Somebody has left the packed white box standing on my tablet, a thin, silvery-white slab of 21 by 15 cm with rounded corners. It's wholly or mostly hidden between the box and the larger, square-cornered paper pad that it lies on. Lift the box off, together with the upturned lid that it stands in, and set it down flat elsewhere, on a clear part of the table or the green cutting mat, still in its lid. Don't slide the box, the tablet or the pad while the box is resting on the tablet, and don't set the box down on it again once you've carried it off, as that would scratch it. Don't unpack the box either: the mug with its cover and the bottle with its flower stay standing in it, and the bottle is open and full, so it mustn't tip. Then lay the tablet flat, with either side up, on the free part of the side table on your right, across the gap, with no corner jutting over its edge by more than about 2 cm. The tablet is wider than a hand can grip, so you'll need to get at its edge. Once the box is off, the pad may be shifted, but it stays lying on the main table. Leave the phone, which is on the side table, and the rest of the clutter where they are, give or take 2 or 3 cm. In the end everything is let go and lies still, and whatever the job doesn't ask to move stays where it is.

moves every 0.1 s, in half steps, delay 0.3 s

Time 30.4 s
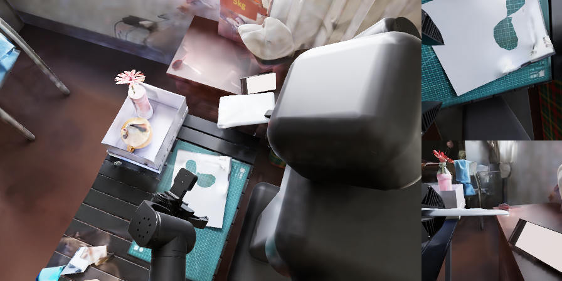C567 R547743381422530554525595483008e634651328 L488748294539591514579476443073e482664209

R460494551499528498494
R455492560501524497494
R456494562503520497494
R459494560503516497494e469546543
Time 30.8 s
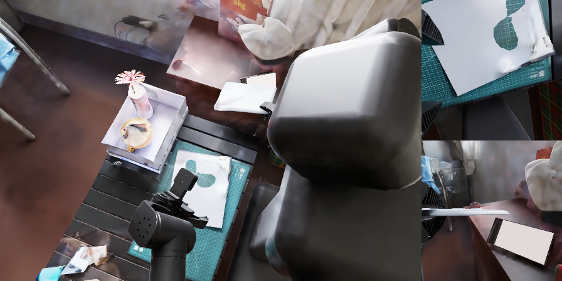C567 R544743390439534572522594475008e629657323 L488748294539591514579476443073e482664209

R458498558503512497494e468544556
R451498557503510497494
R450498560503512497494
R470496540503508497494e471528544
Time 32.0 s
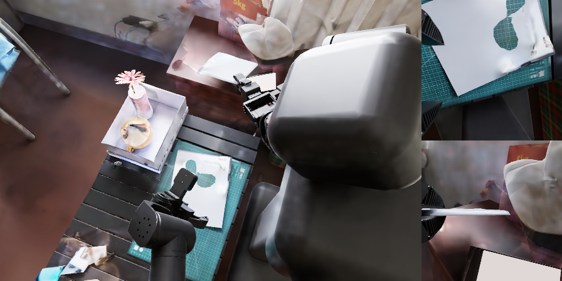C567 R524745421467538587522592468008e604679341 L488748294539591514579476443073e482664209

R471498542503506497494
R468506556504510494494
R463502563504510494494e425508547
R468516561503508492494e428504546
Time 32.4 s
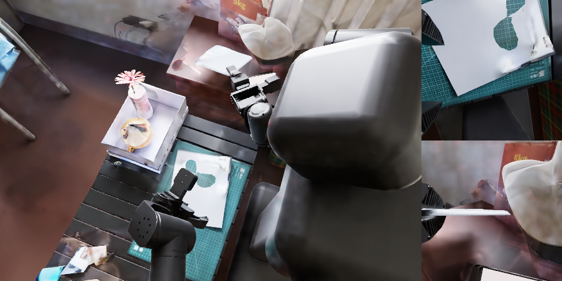C567 R517745431474538589523592467008e593683350 L488748294539591514579476443073e482664209

R470528560506504489494
R481520540503502492494
R491526524502500495494
R494540520502498495494
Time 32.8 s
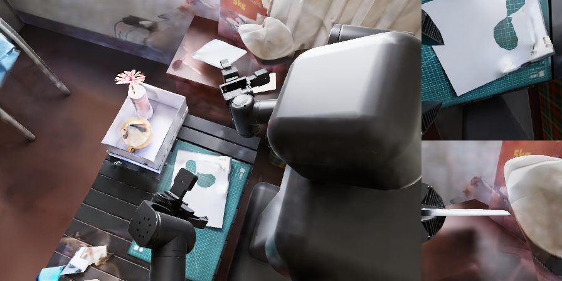C567 R511749442482538591525591467008e580684356 L488748294539591514579476443073e482664209

R500538515
R501524513
R499520507494502501514e485496516
R500524504486506504509e494494520
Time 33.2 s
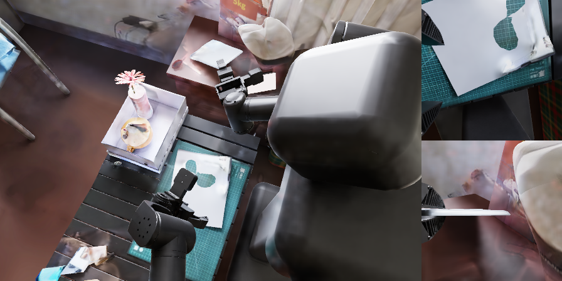C567 R509756447483538591529590468008e571685358 L488748294539591514579476443073e482664209

R498522505483506506514
R496522506481506506509
R500524509481506506515
R499524512480508509511
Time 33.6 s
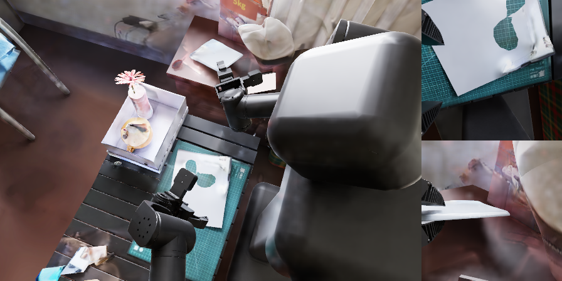C567 R509762448485544589526588461016e569684360 L488748294539591514579476443073e482664209

R500524511480508509516
R502524510479508507512
R501522508481506506515
R500520509483506506510
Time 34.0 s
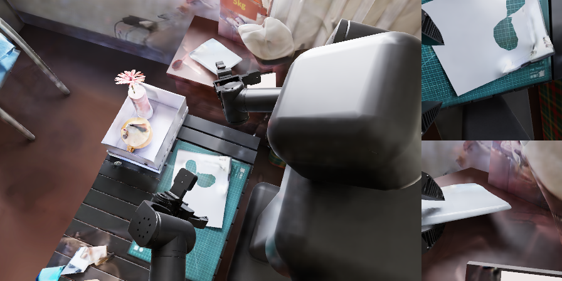C567 R508768448486556582518583447032e568683363 L488748294539591514579476443073e482664209

R507512490490504502506
R509500472
R511502451
R510504445
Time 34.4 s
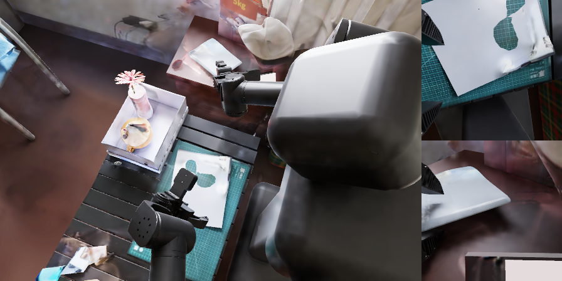C567 R508772449486565575512576436047e568683364 L488748294539591514579476443073e482664209

R511492442e533504485
R511478442e539502489
R506448455
R505424467
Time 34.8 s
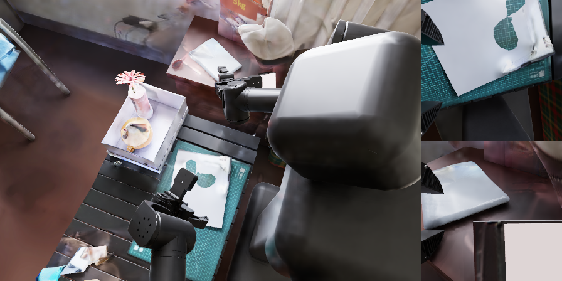C567 R510772440487566574511575435048e572684361 L488748294539591514579476443073e482664209

R501416482
R501426482
R501460488
R499490494
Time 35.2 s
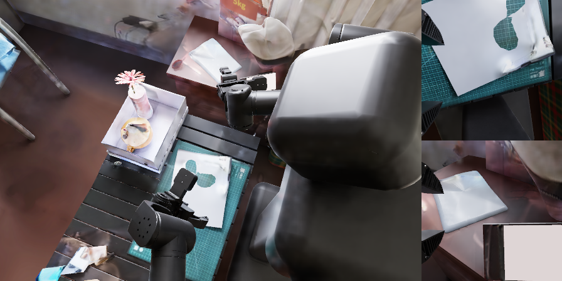C567 R512759432487566574511575435048e580683361 L488748294539591514579476443073e482664209

R503504497
R504504498
R503502501
hold
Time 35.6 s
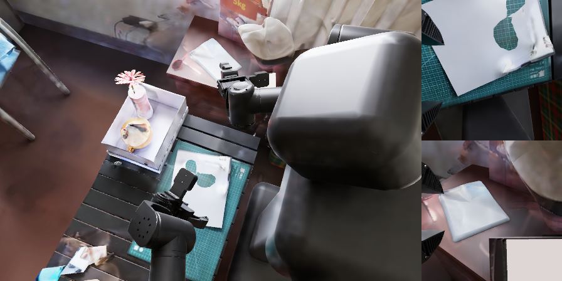C567 R512752430486566574511576435048e584682363 L488748294539591514579476443073e482664209

hold
hold
hold
hold
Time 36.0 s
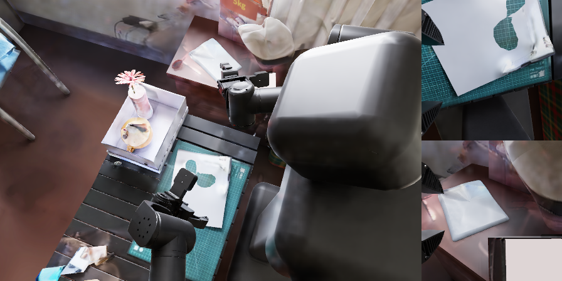C567 R512752430486566574511575435048e584682363 L488748294539591514579476443073e482664209

hold
hold
hold
hold
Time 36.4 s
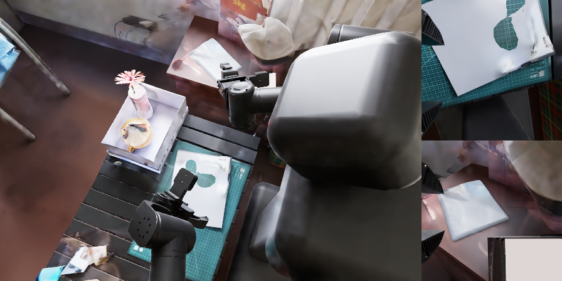C567 R512752430487566574512575435048e584682363 L488748294539591514579476443073e482664209

hold
hold
hold
hold
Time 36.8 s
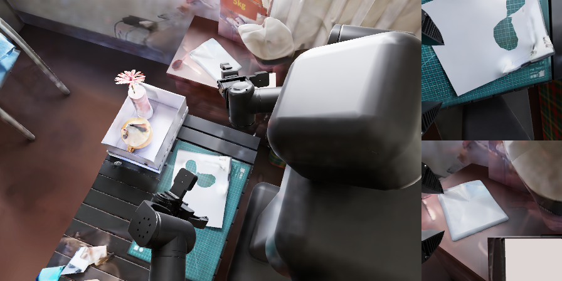C567 R512752430487566574512575435048e584682363 L488748294539591514579476443073e482664209

hold
hold
hold
hold
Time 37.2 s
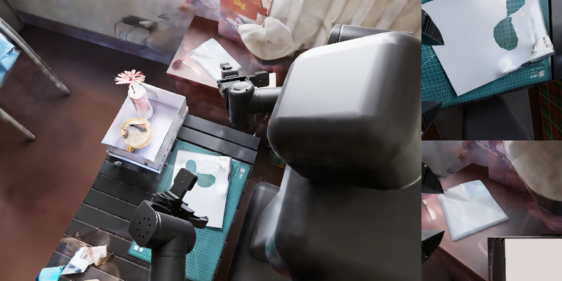C567 R512752430487566574512575435048e584682363 L488748294539591514579476443073e482664209

done
